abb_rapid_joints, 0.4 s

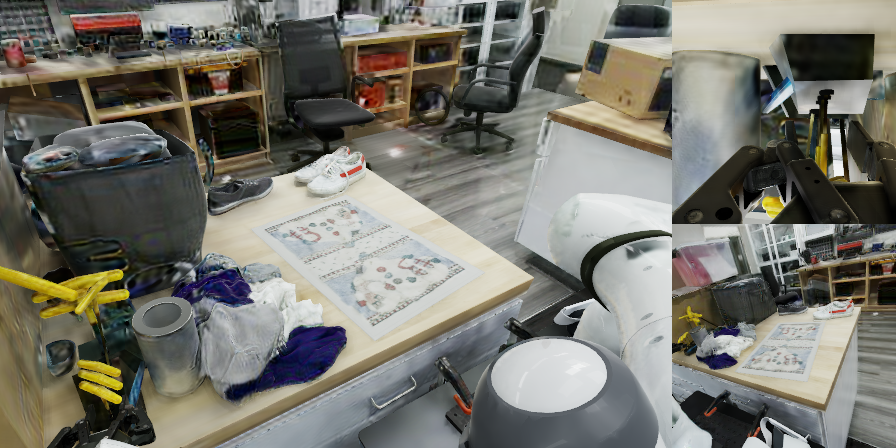R joints -59 -87 118 -85 -10 133 111, 382 622 69, 94 -18 -29, 19 98 0, 43. Camera -142 538 657, 72 -44 -53, -52 -85 0
MoveAbsJ [-59.4,-87.0,117.9,-84.7,-9.5,133.4,111.0], vmax, fine, tool0;
g_MoveTo 42.8;

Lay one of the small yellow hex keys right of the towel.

MoveAbsJ [-59.5,-86.9,118.2,-84.6,-10.0,133.4,111.3], vmax, fine, tool0;
g_MoveTo 42.7;
